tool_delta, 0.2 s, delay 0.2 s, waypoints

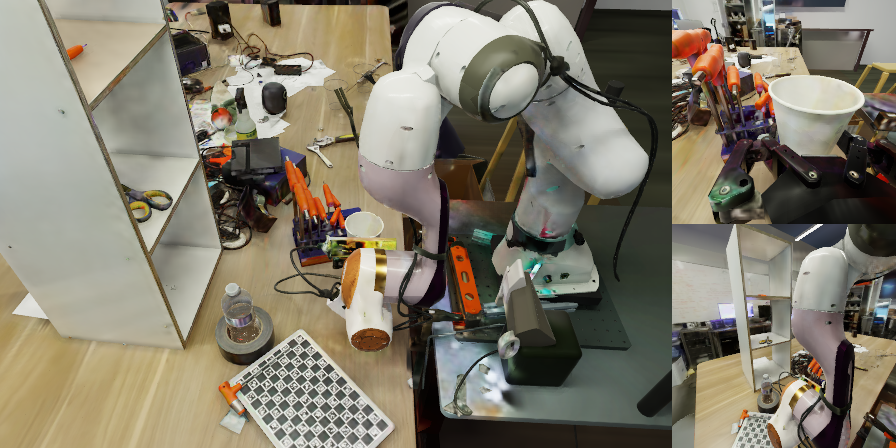R 65 806 772, 1 27 96, 100 1 -1, 71. Camera 943, 0 70 72, 100 0 0

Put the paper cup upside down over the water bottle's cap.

R502501499500500499501
